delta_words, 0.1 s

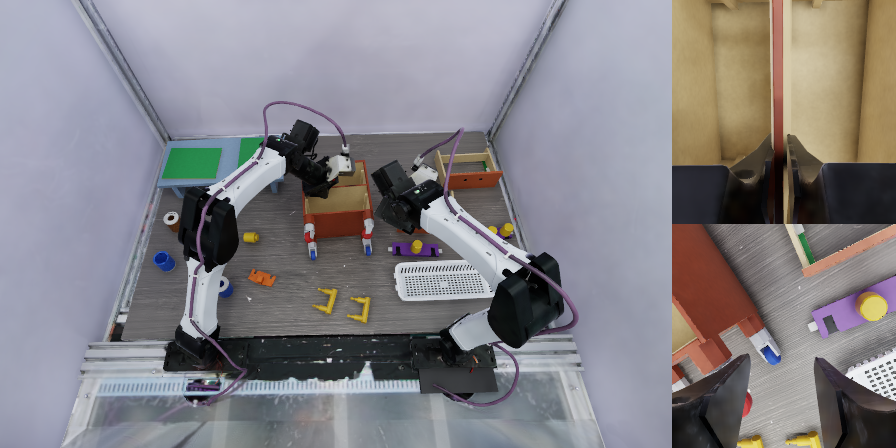R 141 769 469, 14 81 56, 87 17 -46, 44. L -37 815 582, 60 79 11, 9 8 -99, 8. Camera 929, -1 86 51, 100 1 0

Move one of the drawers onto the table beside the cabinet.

R right 21 down 13 away 3 tipnear 7 cw 13 tipleft 3 open 2 L right 5 up 28 away 22 tipaway 10 cw 2 tipleft 1 close 8
